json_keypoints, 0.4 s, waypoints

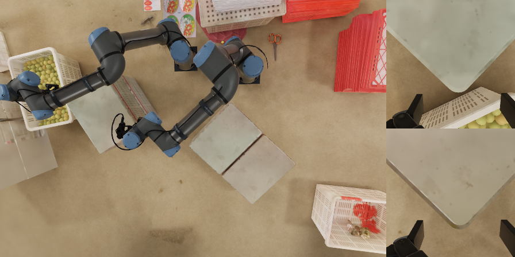R -485 340 463, 0 24 -97, 100 -2 0, 87. L -416 838 468, -3 -20 -98, -100 1 3, 88. Camera -242 -56 1617, -15 8 -99, 21 -97 -11
{"right": {"points": [-485.9, 311.0, 579.5, -539.0, 340.7, 463.0, -431.8, 339.1, 463.1]}, "left": {"points": [-412.0, 861.6, 585.5, -469.5, 838.8, 469.4, -361.9, 837.2, 466.3]}}

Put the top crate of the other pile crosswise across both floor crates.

{"right": {"points": [-484.7, 315.2, 565.4, -538.3, 344.3, 448.9, -430.7, 343.8, 449.0]}, "left": {"points": [-414.5, 862.3, 565.3, -468.5, 835.0, 448.7, -361.2, 835.0, 448.3]}}
